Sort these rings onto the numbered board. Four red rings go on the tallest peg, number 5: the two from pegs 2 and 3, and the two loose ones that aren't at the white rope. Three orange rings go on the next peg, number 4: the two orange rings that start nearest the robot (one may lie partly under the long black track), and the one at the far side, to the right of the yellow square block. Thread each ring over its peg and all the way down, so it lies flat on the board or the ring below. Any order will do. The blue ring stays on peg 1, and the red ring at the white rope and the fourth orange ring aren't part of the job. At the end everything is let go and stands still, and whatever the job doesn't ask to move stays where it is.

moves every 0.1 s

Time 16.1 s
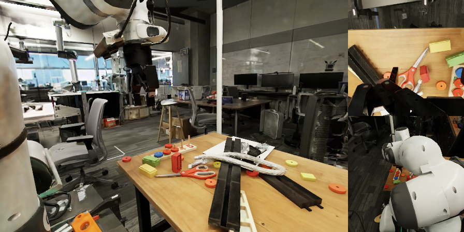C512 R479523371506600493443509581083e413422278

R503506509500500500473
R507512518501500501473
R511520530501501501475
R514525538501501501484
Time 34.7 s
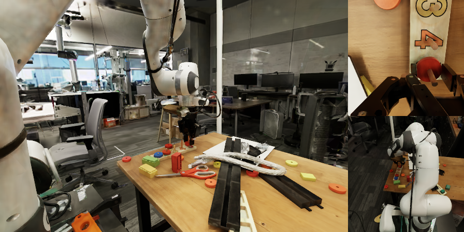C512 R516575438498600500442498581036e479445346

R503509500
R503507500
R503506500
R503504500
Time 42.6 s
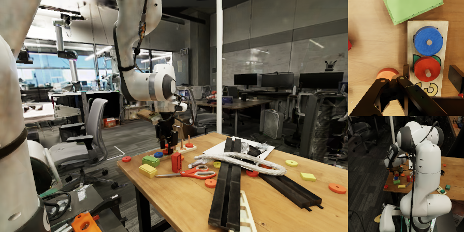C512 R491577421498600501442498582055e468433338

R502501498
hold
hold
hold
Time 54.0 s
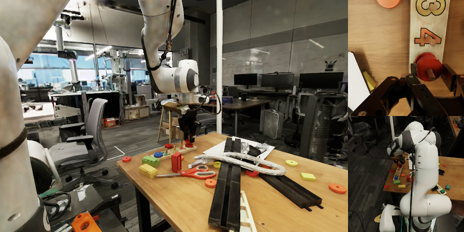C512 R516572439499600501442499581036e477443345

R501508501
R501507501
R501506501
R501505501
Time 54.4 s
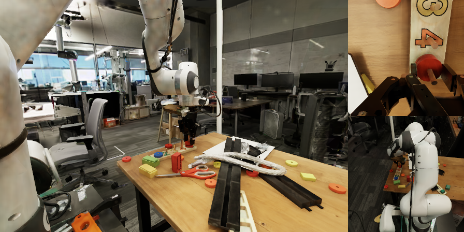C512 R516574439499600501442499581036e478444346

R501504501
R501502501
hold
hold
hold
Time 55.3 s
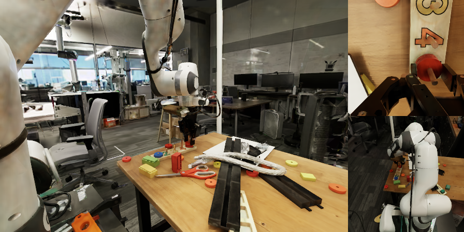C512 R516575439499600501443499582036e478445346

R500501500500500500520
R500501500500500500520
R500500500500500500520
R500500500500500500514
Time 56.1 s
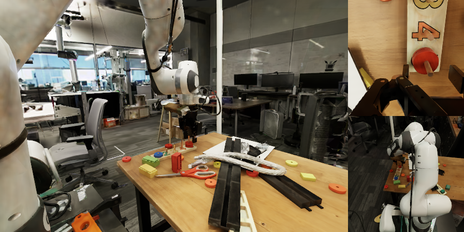C512 R517571441501600502442498582056e477444346

R462453502498497501500
R452464502497497501500
R445478500497497502500
R457490494497498502500
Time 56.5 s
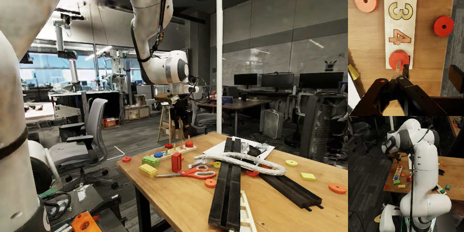C512 R506562447501600503439499579056e472440345

R460501492497498502500
R465507491497498502500
R466509492498498502500
R473507493
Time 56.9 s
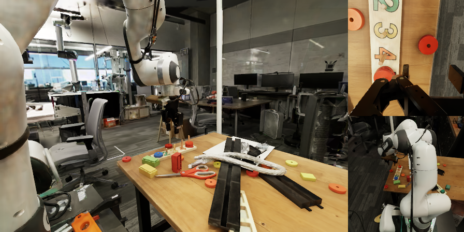C512 R496564447500600501437500578056e469439346

R481510494
R489513494
R493515494
R495515494
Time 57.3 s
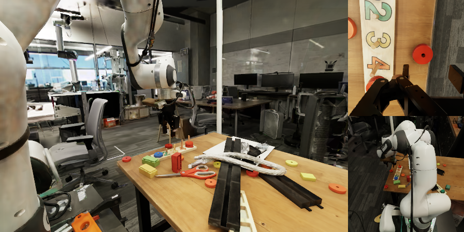C512 R493568447499600500437499578056e469440347

R496513495
R497508495
R498507495
R498506495
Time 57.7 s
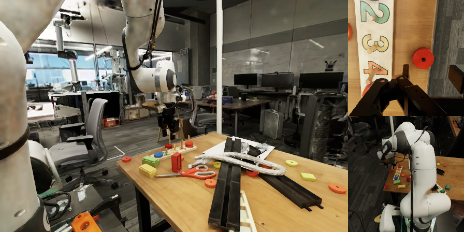C512 R492571447499600501437499578056e470442349

R498507495
R498507495
R498505495
R499502495
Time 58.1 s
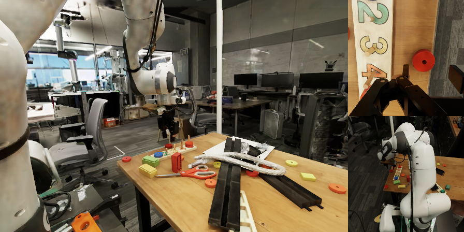C512 R492573447499600501437499578056e470443349

R499500495
R499499495
R499499495
R499499495
R499499495
R499498495
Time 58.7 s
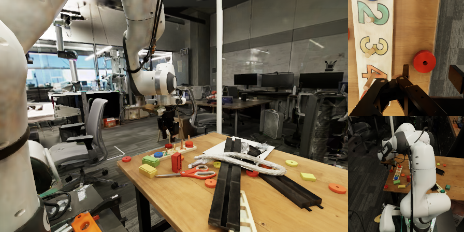C512 R492574446499600501437499578056e470443350

R499498496
R499497497
R500496497
R500496498
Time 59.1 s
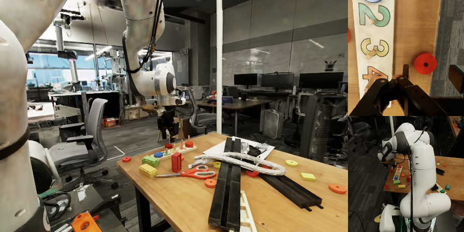C512 R492574446499600500437499578056e470443349

R500497499
hold
hold
hold
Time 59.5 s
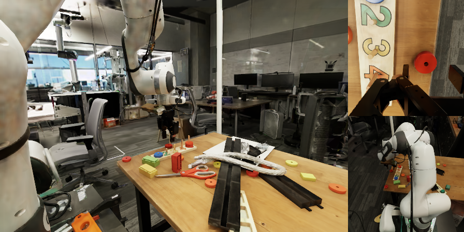C512 R492573445500600501437499578056e470442349

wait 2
R501502502
R502504504
R502508505
R502512506
R501512506
R501514506
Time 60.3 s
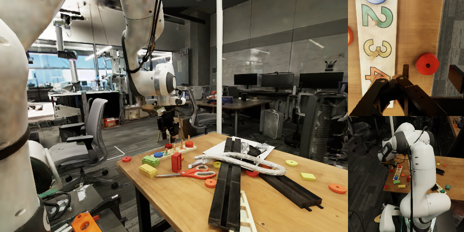C512 R492574445500600500437500578056e470442349

R501515507
R502514507
R501514506
R501514506
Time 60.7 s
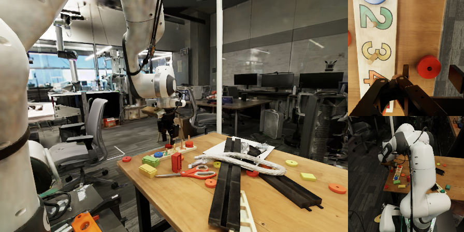C512 R492577445500600500437500578056e470443350

R501513505
R500512504
R500510504
R500508505
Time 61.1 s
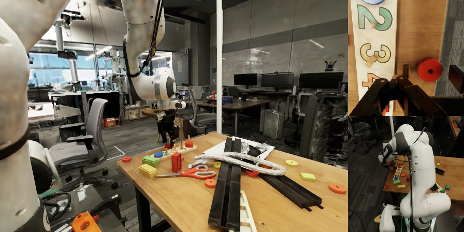C512 R492578444500600500437500578056e470444351

R501507505
R501506505
R501506505
R501506505
R501506504
R501504504
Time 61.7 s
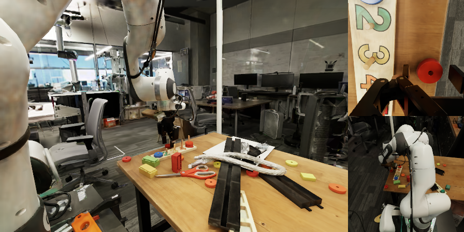C512 R492580445500600500437500578056e471445351

R501502504
R502500504
R501499503
hold
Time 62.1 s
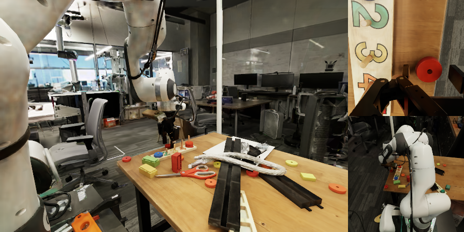C512 R492580446500600501437499578056e471446352

hold
hold
hold
R499500499499499500460
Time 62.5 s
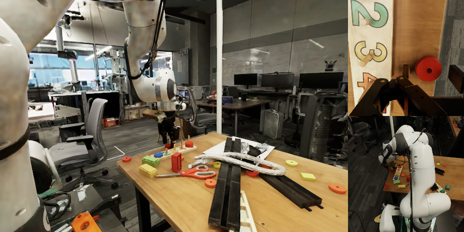C512 R492580446500600501437499578055e471446352

R499500498499499500460
R499500498499499500460
R499500498499499500460
R499499498499499500464
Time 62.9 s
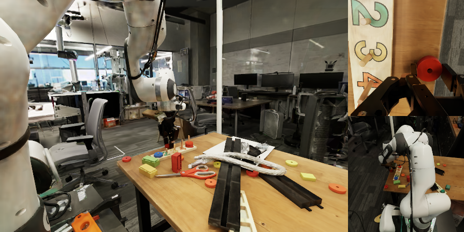C512 R492580446500600501437499577036e471446352

R498499497499499500464
R498491496499500501464
R498483495
R499465495
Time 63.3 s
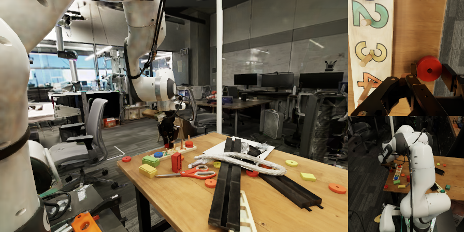C512 R492579446500600500436500577036e471445351

R499448496
R514439491500502501490
R527437486501504501490
R539455481501504502490
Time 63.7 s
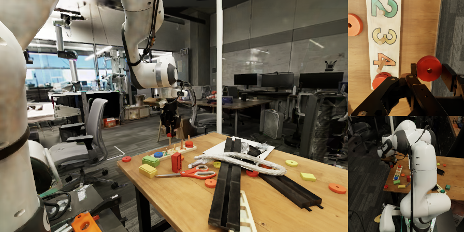C512 R497564445502600500439501579036e469439346

R541473479501503503490
R536488481500503503490
R522496487500502503490
R516498491501501503490
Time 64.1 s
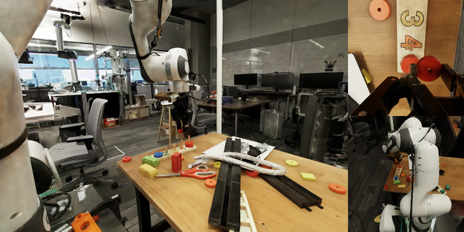C512 R509560440502600499442502581036e471437342

R512499494501501503490
R513499495501500503490
R513499495501500503490
R511499497501500503490
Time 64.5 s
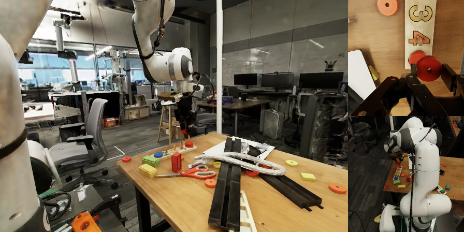C512 R513560439503600499443502582036e472437342

R508501498501500504490
R507503499501500504490
R506505499501500504490
R505505500501499503490
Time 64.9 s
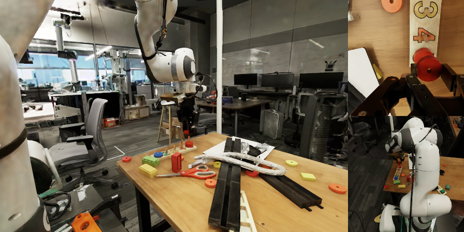C512 R515561438502600499443502582036e473438342

R503504500501499503490
R502503501502499503490
R501503502502499503490
R501502502502499503490
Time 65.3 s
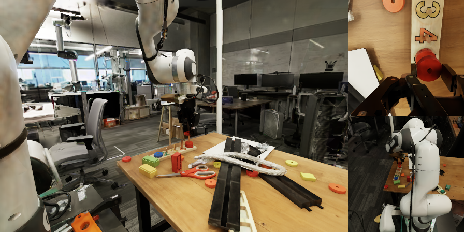C512 R516562437502600498443502582036e474438342

R501502502502499503490
R501501502502499502490
R501500502502499502490
R501500503502499502490
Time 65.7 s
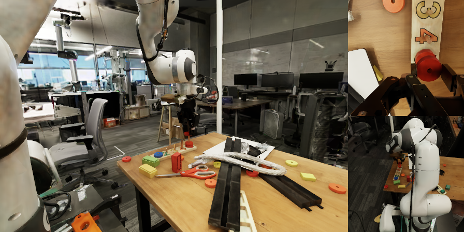C512 R515562437501600498443502582036e474439342

R501500503502500502490
R501500502
hold
hold
